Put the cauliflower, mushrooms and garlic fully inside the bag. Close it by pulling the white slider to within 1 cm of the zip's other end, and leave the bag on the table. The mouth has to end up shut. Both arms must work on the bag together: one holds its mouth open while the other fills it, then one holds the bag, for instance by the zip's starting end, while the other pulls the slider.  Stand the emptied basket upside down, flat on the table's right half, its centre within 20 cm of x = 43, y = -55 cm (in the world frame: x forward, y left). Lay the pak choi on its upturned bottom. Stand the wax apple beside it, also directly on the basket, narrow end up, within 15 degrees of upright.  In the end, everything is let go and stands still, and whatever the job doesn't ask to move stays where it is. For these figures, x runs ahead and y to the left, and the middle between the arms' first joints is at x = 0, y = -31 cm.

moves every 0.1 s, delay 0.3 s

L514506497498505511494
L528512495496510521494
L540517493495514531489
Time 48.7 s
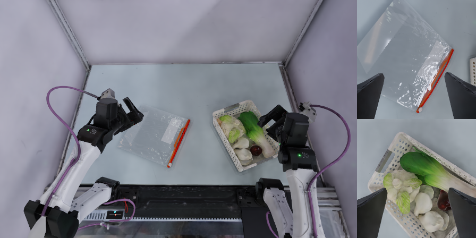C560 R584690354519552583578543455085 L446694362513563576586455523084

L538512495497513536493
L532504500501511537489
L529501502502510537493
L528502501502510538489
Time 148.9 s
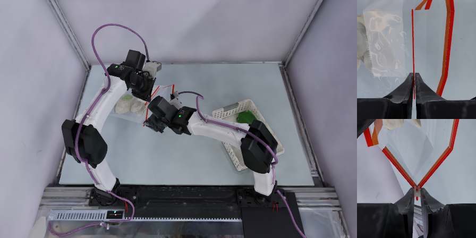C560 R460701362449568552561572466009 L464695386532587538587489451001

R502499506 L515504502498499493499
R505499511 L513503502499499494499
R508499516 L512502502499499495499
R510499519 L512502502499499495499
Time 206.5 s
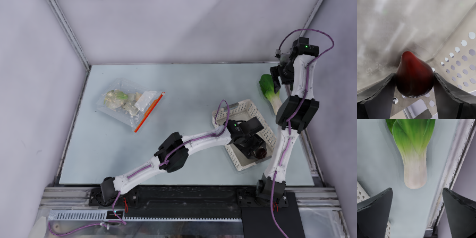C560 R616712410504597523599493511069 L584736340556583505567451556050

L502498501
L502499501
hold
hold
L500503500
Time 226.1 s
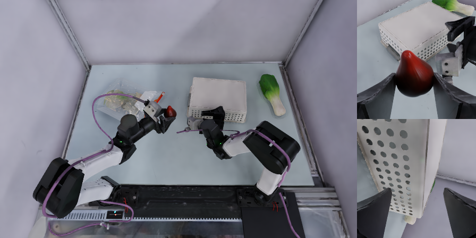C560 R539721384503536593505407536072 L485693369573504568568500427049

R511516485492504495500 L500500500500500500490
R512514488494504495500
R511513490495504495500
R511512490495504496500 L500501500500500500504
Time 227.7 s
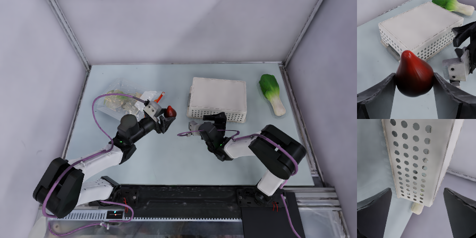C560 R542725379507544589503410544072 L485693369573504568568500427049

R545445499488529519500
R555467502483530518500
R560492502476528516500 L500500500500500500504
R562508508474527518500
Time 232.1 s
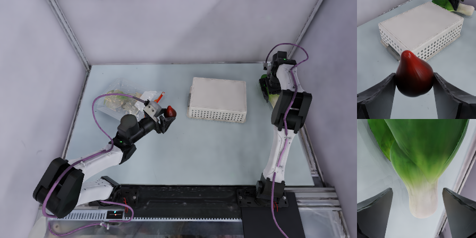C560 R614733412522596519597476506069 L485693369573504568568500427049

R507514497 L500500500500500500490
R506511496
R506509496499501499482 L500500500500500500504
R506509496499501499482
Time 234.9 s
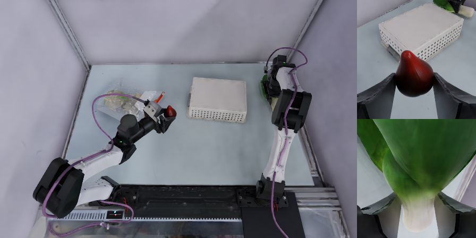C560 R616738411523596517597476505042 L485693369573504568568500427049

L500501500500500500504
hold
hold
hold
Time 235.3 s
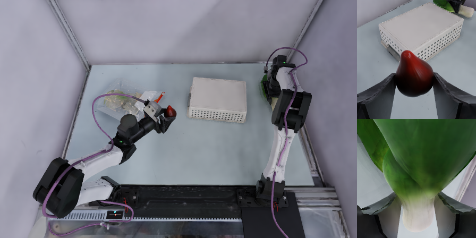C560 R616738411523596516597476505042 L485693369573504568568500427049

L500501500500500500490
hold
L500501500500500500504
hold
L500502500
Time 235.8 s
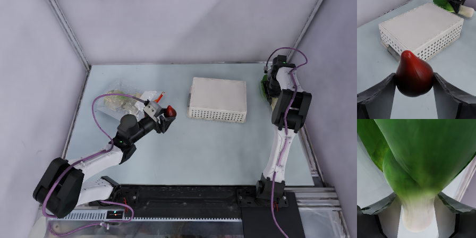C560 R616738411523596516597476505042 L485693369573504568568500427049

L500502500499500501490
L500502500
L500502500499500500504
L500502500
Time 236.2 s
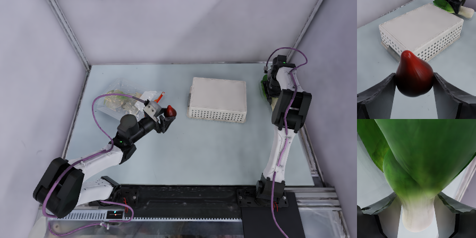C560 R616738411523596516597476505042 L485693369573503568568500427049

L500502500
hold
L500501500499500500490
hold
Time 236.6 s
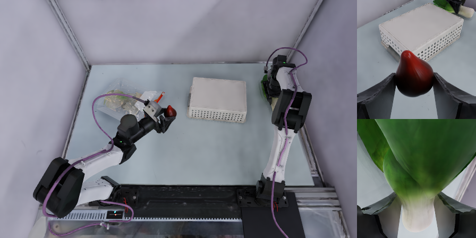C560 R616738411523596517597476505042 L485693369573504568568500427049

R499480502501499500490 L500501499500500500504
R498461502
R495442503502496500490
R491433501502493500490
R482436496500488500490 L500501500500500500490
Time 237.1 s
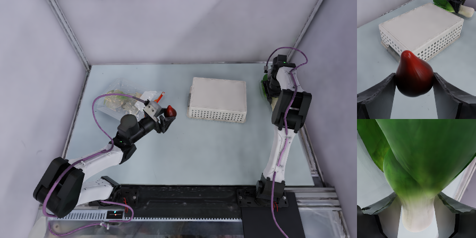C560 R616735412524596518597475505042 L485693369573504568568500427049

R475438493499483500490
R460450493498476500490 L500501500500500500504
R448459494498470500490
R436472494498464501490
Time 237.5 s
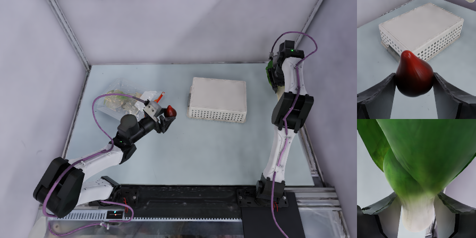C560 R616715416525593526596472508042 L485693369573504568568500427049

R430475496500461501490
R428476498503458501490 L500501500500500500490
R428477505506457501490 L500500499
R429481507507457501490 L500500499500500500504
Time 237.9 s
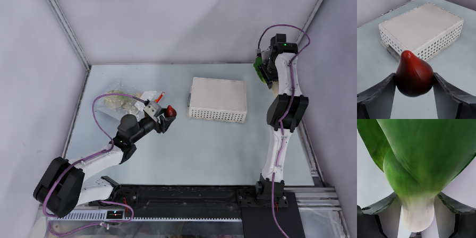C560 R597708414515595527587474542042 L485693369573504568568500427049

R429483508507457502490
R429485507506457502490
R429485506506456502490
R434488507506458502490 L499500500500500500490
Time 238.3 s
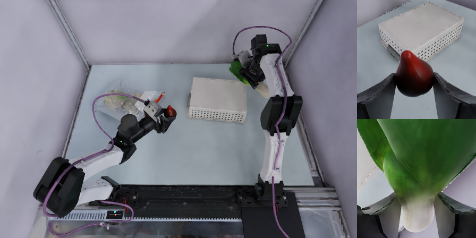C560 R576707416502595532564474572041 L485694369573504568568500427049

R438491509506459503490 L500499500
R449498512506464503490 L500499500500500500504
R457505516506468503490
R467515516504475503490
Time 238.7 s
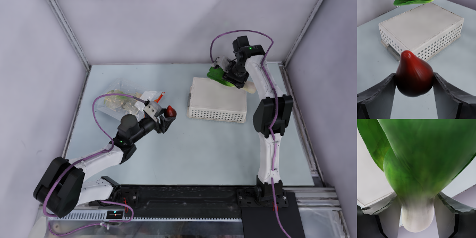C560 R560706417490594532536474590041 L485694369573504568568500427049

R474522514503480503490
R480523510502486503490 L500499500500500500490
R484521506502491503490
R487517502501494503490 L500499500500500500504
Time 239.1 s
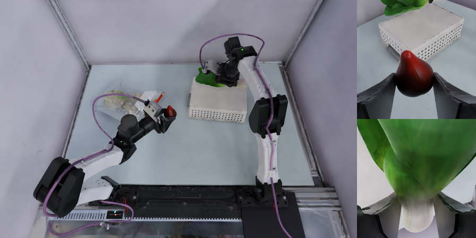C560 R551710421482593531512471595041 L485694369573504568568500427049

R488512500501495503490
R488505500501496503490
R488502499501496503490
R488501498500496503490 L500499500500500500490
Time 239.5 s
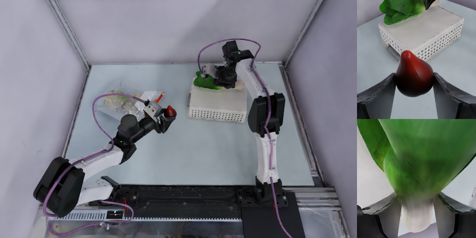C560 R550714422481593531509470595041 L485694369573504568568500427049

R488501498500496503490
R490501497500497503490 L500499500500500500504
R493501497500498502490
R497499498
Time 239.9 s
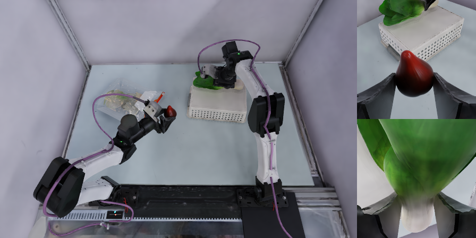C560 R549714422479593532508469595041 L485694369573504568568500427049

R499496499
R499495498
R499495498 L500499500500500500490
R499495498
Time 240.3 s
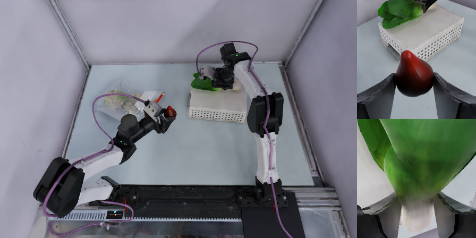C560 R548716422478593531506470595041 L485694369573504568568500427049

R500495499 L500499500500500500504
R500496499
R501496499
R502497499
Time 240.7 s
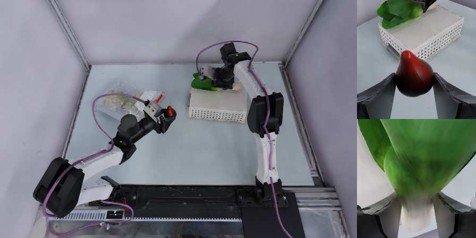C560 R547716422477592531506470595041 L485694369573505568568500427049

R502497499
R502498499 L500499500501500500490
R502499500 L500498500
R502500500 L500498501501500500504
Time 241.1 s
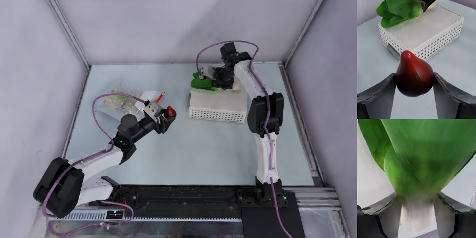C560 R547715422476592531506470595041 L485694369573505568568500427049

L500499501
hold
hold
R502500500500500499515
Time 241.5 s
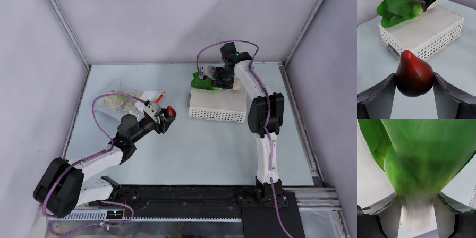C560 R547715422476592531506470595041 L485694369573505568568500427049

R502500500500500499515
R501500501500500500514
R501500501 L500499500500500500490
R501500501
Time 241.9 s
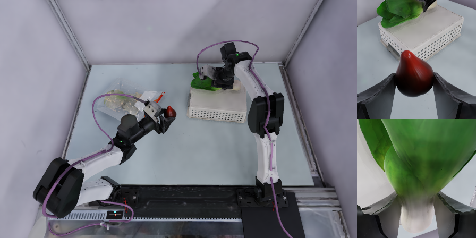C560 R547715422476592531506470595054 L485694369573505568568500427049

L500499500500500500504
hold
R502495499500500500515 L501499501
R503491498500500500515
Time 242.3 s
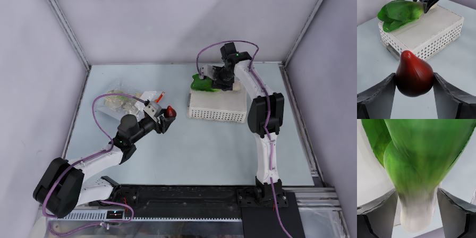C560 R547715421476592531506470595055 L485694369573505568568500427049

R507477493500501500511 L507500505501499500500
R509463490 L514502509502498500500
R515451481501505502500 L527504519505497500490
R521445474500509503500 L537504525507495501490
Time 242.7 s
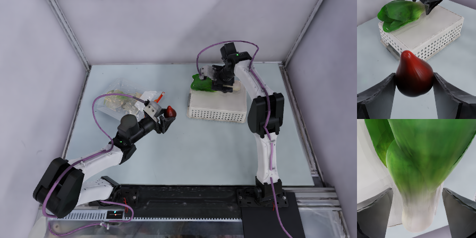C560 R547714420477593529506472596069 L485694369573505568568500427049

R531451463497518507500 L544502533510493500504
R536461457494526510500 L546497537513491500500
R539473450490532513500 L547494540514490499500
R539484445487536516500 L546495540514489499500
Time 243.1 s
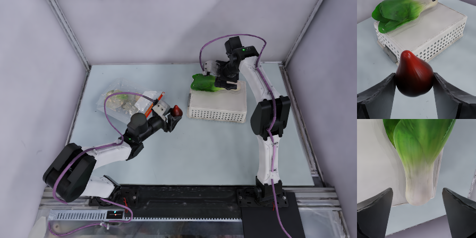C560 R553697413477591533516470594069 L497699375571506570570503428049

R537489445485538518500 L545496539514490499500
R535490445485539519500 L544498538513490499500
R534489446486540519500 L539502535511491499500
R532488445486540519500 L535504533509492500500
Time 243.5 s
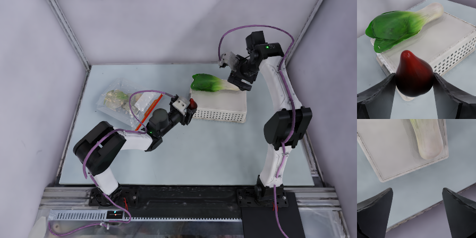C560 R568687398478591535550479584069 L513701387566499575574512434049

R519495461489528515500 L528508529507494500490
R506502477491517511500 L523511527504496500490
R495510491493507508500 L514510516503498500504
R491515497493502506500 L508507508
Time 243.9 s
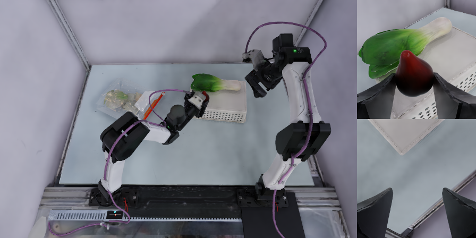C560 R580679384479590538579493561069 L524703398561492579579516440049

R492515499494500505500 L502503502
R493513500495500504500
R494512501495499503500
R496510502496499502500
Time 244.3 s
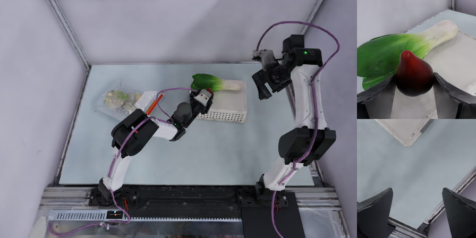C560 R580679382478590537582497557069 L527705401561492579579517441049

R498508503 L501502501
R499505502 L501503500
L501503500500500501490
L501502499499500501504
